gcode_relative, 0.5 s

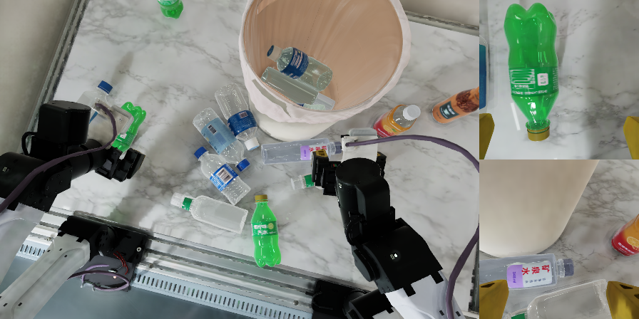R 298 -163 166, 73 8 -68, 22 -97 13, 70. L 214 299 114, 40 -1 -91, -25 -96 -10, 89. Camera 143 8 759, 16 4 -99, 24 -97 0

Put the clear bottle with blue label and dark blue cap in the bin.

T1 G91 G1 X-31.2 Y47.2 Z-16.9 A0.3 B6.6 C16.1 S70.0
T2 G91 G1 X-3.4 Y6.0 Z-8.7 A0.7 B-0.7 C1.6 S90.4
